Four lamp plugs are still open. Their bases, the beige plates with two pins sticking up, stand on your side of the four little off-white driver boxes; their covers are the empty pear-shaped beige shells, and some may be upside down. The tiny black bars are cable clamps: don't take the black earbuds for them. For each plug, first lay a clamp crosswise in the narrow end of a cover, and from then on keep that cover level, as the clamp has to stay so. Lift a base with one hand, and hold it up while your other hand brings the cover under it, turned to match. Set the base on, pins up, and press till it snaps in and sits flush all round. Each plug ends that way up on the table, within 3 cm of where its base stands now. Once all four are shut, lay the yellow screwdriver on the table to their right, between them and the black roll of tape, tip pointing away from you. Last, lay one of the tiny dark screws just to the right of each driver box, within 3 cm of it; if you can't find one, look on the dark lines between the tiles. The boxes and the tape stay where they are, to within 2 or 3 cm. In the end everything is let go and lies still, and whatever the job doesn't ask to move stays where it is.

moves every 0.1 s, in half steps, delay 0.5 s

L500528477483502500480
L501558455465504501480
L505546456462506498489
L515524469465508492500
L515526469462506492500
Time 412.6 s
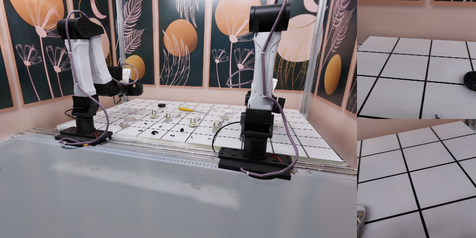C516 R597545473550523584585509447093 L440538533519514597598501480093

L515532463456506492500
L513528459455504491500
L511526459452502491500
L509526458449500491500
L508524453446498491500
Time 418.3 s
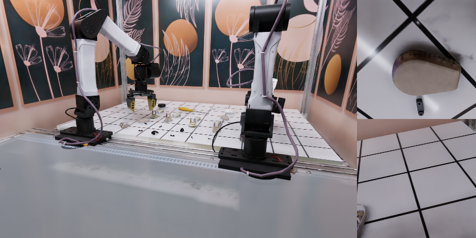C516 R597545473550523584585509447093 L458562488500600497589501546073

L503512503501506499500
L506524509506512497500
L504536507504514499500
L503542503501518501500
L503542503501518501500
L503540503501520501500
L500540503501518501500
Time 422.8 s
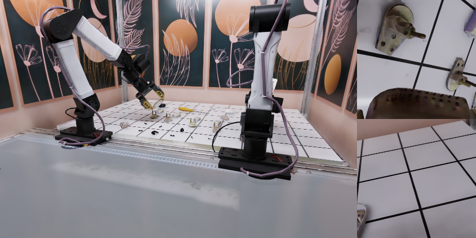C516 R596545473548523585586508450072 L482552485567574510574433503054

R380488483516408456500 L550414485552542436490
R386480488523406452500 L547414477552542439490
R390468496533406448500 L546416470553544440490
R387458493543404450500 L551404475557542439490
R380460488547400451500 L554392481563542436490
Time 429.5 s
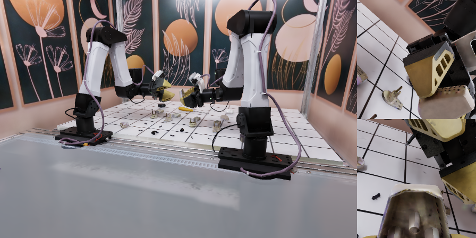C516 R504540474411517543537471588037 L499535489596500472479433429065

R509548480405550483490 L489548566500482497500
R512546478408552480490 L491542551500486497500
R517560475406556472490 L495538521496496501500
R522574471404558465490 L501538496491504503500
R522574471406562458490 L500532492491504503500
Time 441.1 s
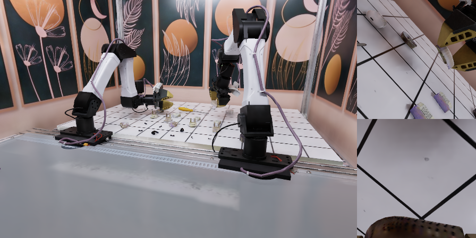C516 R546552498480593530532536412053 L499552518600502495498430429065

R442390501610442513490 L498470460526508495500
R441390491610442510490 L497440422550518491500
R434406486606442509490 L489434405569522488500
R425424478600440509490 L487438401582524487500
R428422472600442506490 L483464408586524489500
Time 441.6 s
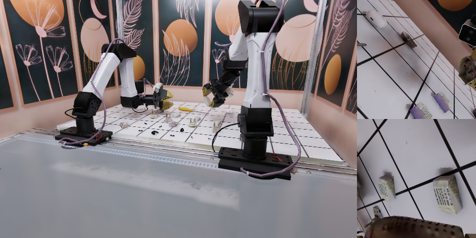C516 R534547492454570555543571444053 L499552518600502495498430429065

R433424468599446504490 L477486411586522491500
R438418462602448504490 L479486412594524487500
R441414460603450503490 L480484413596524484500
R440418452602452501490 L480488413595524483500
R439422445599454501490 L479490415592524480500
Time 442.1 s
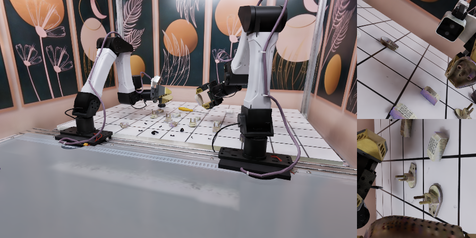C516 R523544486431541560544589490053 L498542508599499488489454412065

R438420454593458501490 L479490415591522479500
R440418464589462503490 L480490416588522476500
R447426468575470503490 L486488414582518479500
R451434472562476501490 L493488415577514478500
R478462483537490501490 L531486440555504482500
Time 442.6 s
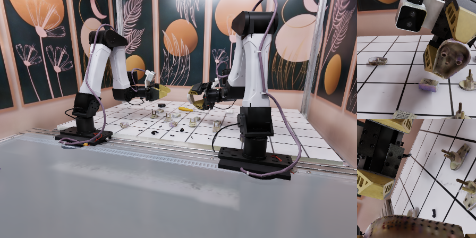C516 R514541481416518551538587532053 L494537495598500478478506403065

R500488494517502500490 L567490471536494488500
R510490502514504500490 L575518488506490500500
R508486500514504500490 L571536498490490510500
R506482497516504502490 L552544502483490514500
R506482497516504502490 L541540499484492512500
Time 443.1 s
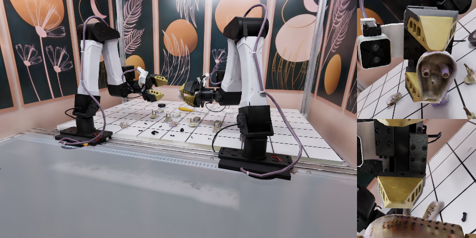C516 R502535475406503534525573563053 L492529479594500467475567430065

R506482497516504502490 L535526499490494510500
R506482497516502502490 L534522498491494508500
R506480497516502502490 L531522498493496507500
R501482496516502502490 L528524498496498507500
R500484497514500500490 L520524503494498508500
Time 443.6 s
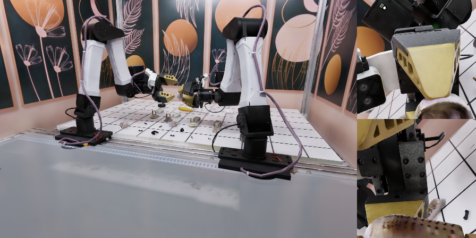C516 R501536475406504533525573563053 L504529473594500465477574437065

R500486500511500500490 L511522503494498508500
R500490503508502500490 L508524503494498508500
R499492501 L506524503493498507500
R500494503 L506524503491498508500
R503498503 L506522503493498507500
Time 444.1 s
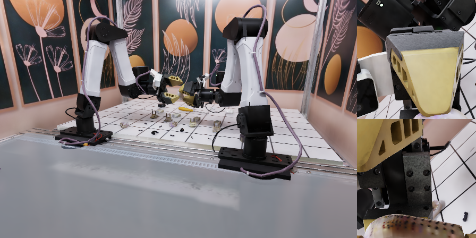C516 R502535474406502534525571565053 L508529471594499465477574437065

L506514500494498506500
L504512501496498504500
L503508500
L501506501
hold
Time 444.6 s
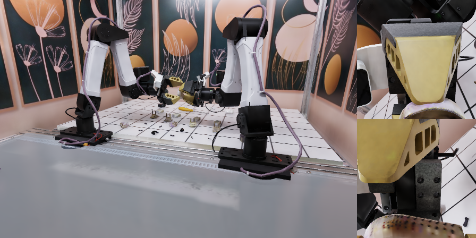C516 R502534474406501534525569568053 L509531472594500465476573436065

hold
hold
hold
L500500500500500500460
L500500500500500500460
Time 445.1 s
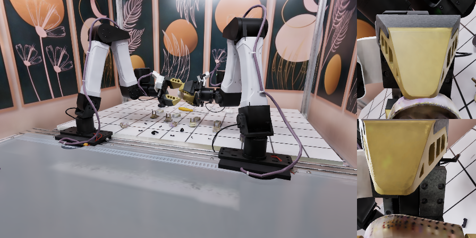C516 R502534474406501535526568568053 L510532472594501466476572435065

L500500500500500500460
R497500494 L499496501501500499465
R497500494 L500496500501500499465
R499500496 L500496500501500499465
hold
hold
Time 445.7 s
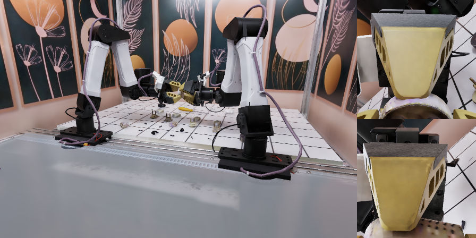C516 R503534475407501536527568568053 L510533472594502466475571434036

R499500499497498500527
R499500499497498500527
R499502499497498500523
R499504499
R499506499
R500504500
hold
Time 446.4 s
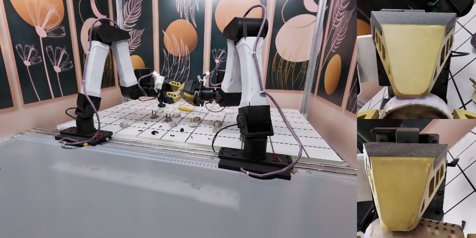C516 R503534475407500536527568568067 L510533472594502466475571434036

hold
R522486476506496500500
R545472451511492500500
R557474450511492500500
R557478464511494500500
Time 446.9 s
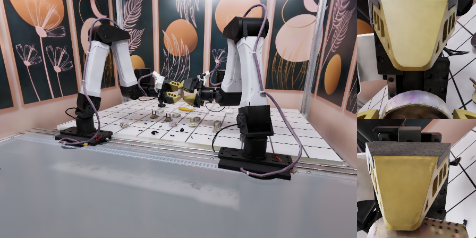C516 R503534475406501535526568568079 L510533472594502466475571434036

R548490475508496500500 L470510512498486510490
R547496477506500500500 L440524525494472520490
R528504498503502500500 L420546527491464531490
R510512519500502500500 L418570530487462541490
R497510520 L425588523485464548490
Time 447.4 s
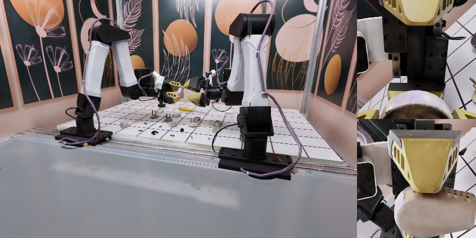C516 R509532469406501534525568569079 L510533472594502466475571434036

R497510520 L423596516482464553490
R500506514 L423594510485466554490
R498504513 L425590506485470554490
R498502513 L432574513491472551490
R498502513 L437558519495474549490
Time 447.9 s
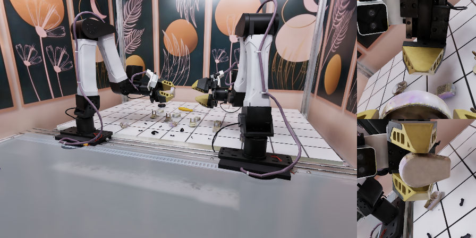C516 R516533468406501535526569568079 L500534477598511483480569430036

R498500510 L436554517496476554490
R499498504 L435550516496478557490
R499498501 L425554512493480562490
L415562504492480566490
L405574500486486578490
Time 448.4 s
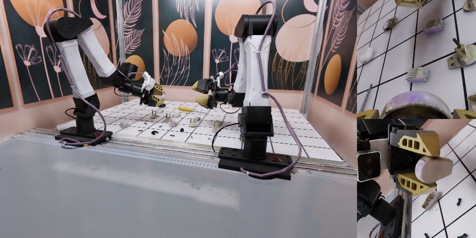C516 R516534469406501535526570567079 L490542482595532502480564426036

L397584494480490586490
L391574497479498593490
L384568495477502597490
L380554500476512599490
L377546502475520597490
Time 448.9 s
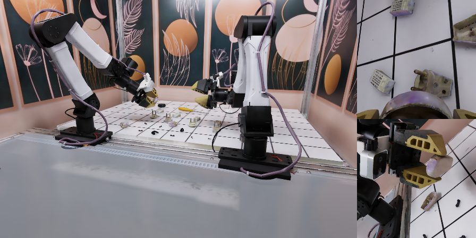C516 R516534469406501534526569568079 L478549488576562517471557423036

L385544514475524589490
L392544521473528579490
L413546526479522559490
L433548532485518539490
L460554505488510520490
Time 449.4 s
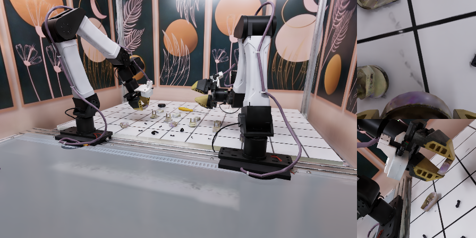C516 R516534469406501534526568568079 L462558494535593514449532420036

L485562484490506504490
L496548476489504503490
L493540467483506505490
L492528472483504505490
L492520472484504504490
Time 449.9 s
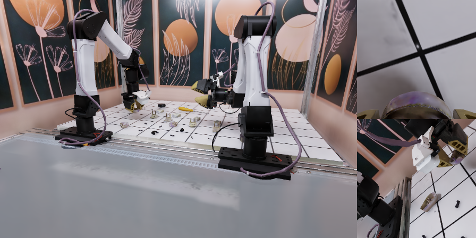C516 R516534470406501535526568568079 L449566504500600507434506425036

L493516473486504503490
L493516473486504503490
L493516473486504503490
L493514473486502503490
L495510474489502503490
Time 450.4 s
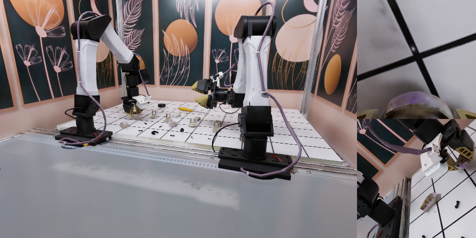C516 R516534470406501535526568568079 L448571505499600507433504426036

L495508477490500501490
L495506480491500503490
L495506483493500501490
L496504487
L496504493
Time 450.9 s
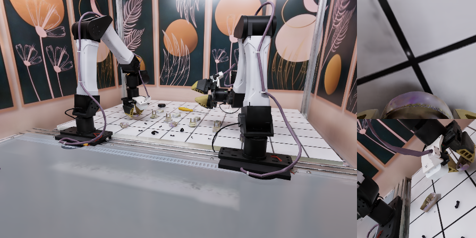C516 R516534470406501535526568568079 L448572504498600505432503427036

hold
hold
hold
hold
hold
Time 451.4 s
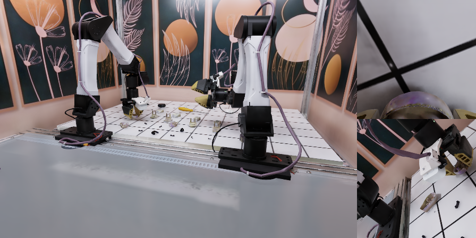C516 R516534470406501535526568568079 L447573501498600501432499427036

R487524501496508490460 L500500503500500500519
R475546502495518480460 L500500503500500500519
R465560495498516469470 L499462496503500500517
R468564487503514460490 L499422490
R473552498515510452495 L501412496506498497500
R476540504521506447500 L511412511511496495500
R477534500522498442500 L516448534504480499500
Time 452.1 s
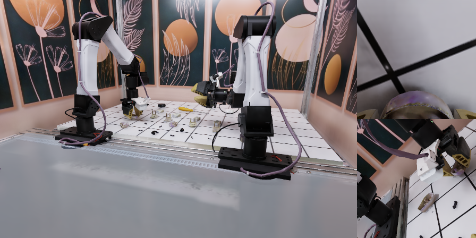C516 R515536470407503536528568568050 L447573501498600500431499427045

R482530498523494441500 L519478548493466504500
R486534488521488438500 L529478570491450506500
R489540480519484437500 L533472580494438506500
R492536477519476434500 L536456585500436503500
R493532476519470431500 L536450585503434503500
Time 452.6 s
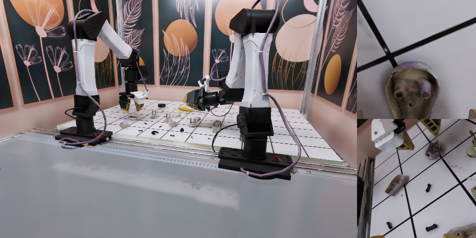C516 R506544470412522541546553571030 L447564500498600500432499427054

R498546472515460427500 L530454577503444500486
R500560466510454424500 L524462565503454500486
R502558465508446422500 L518466553504468499493
R503556463507440421500 L515470547507476496500
R505542465510432424500 L508486531506486497500
